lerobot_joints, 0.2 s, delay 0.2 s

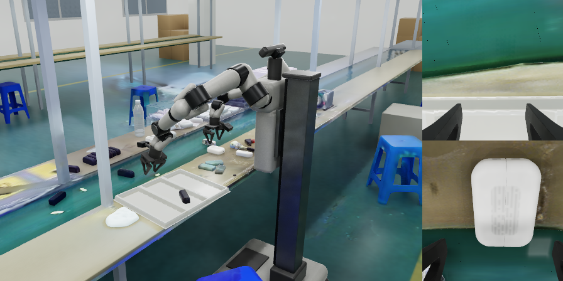R joints -45 49 -56 -104 -45 -46 -71, 389 -124 70, 0 0 -100, 0 100 0, 83. L joints -50 74 -69 -99 83 36 12, 394 371 64, 33 2 -94, -14 -99 -7, 50. Camera -785 1532 807, 55 -76 -34, -81 -59 0
{"right_j1.pos": -44.6, "right_j2.pos": 48.7, "right_j3.pos": -56.1, "right_j4.pos": -104.2, "right_j5.pos": -45.4, "right_j6.pos": -45.6, "right_j7.pos": -71.5, "right_grip.pos": 92, "left_j1.pos": -49.5, "left_j2.pos": 74.3, "left_j3.pos": -69.4, "left_j4.pos": -98.5, "left_j5.pos": 83.0, "left_j6.pos": 35.7, "left_j7.pos": 11.5, "left_grip.pos": 56}

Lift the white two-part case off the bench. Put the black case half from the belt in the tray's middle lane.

{"right_j1.pos": -44.5, "right_j2.pos": 48.7, "right_j3.pos": -56.4, "right_j4.pos": -105.1, "right_j5.pos": -45.0, "right_j6.pos": -45.0, "right_j7.pos": -72.1, "right_grip.pos": 94, "left_j1.pos": -46.9, "left_j2.pos": 53.6, "left_j3.pos": -61.2, "left_j4.pos": -77.3, "left_j5.pos": 89.8, "left_j6.pos": 29.6, "left_j7.pos": 19.6, "left_grip.pos": 56}
